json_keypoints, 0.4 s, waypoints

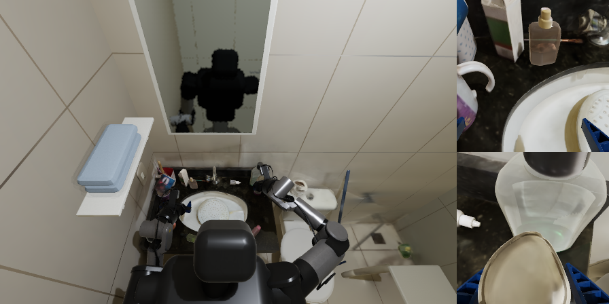R 545 -234 101, 62 17 -77, 26 -97 0, 67. L 438 215 95, 80 -13 -59, -15 -99 1, 101. Camera -77 -28 1114, 65 -2 -76, -1 -100 1
{"right": {"points": [470.8, -254.8, 193.2, 533.9, -192.6, 101.4, 556.4, -276.2, 101.1]}, "left": {"points": [341.8, 230.5, 165.5, 428.7, 155.6, 95.4, 447.0, 275.2, 94.7]}}

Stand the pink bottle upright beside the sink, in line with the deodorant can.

{"right": {"points": [466.4, -254.7, 202.3, 527.3, -193.4, 108.3, 548.0, -278.4, 106.9]}}
